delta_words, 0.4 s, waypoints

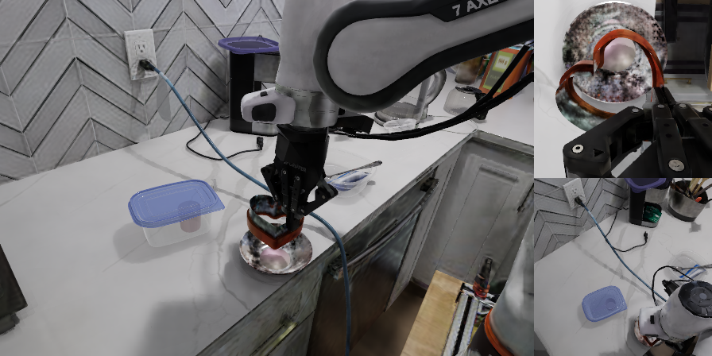R 60 351 433, -1 100 -9, 74 -5 -67, 3. Camera 470, 3 53 85, 100 -5 0

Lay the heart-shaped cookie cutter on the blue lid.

R left 79 up 34 away 29 tipaway 5 cw 24 tipright 2 close 3
